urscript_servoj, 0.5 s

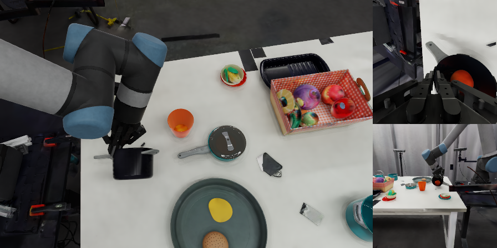R joints -179 -69 119 -110 -118 -99, 380 24 113, -43 -48 -76, 82 15 -56, 6. Camera 553 -218 708, 3 45 -89, 100 -7 0
servoj([-3.1253, -1.2125, 2.0786, -1.9133, -2.0622, -1.7240])
rq_move(237)

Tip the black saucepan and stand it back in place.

servoj([-3.0059, -1.1083, 2.0066, -1.7938, -2.1735, -1.4648])
rq_move(255)
